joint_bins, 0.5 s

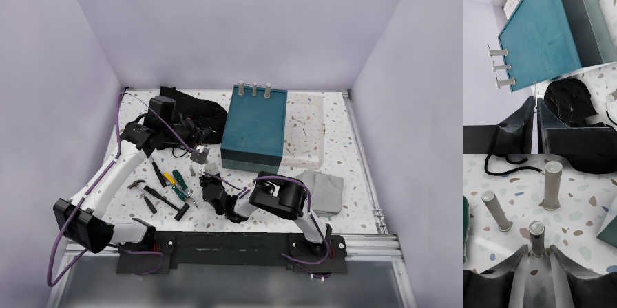R joints 71 123 50 53 45 14, 260 102 28, 89 40 -24, 41 -91 -1, 27. L joints -25 74 74 -41 39 96, 302 78 285, 26 -82 -51, -52 33 -79, 2. Camera -184 -15 979, 50 2 -87, 2 -100 -1

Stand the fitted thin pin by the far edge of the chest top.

127 130 130 128 127 128 81 129 128 129 128 129 129 0
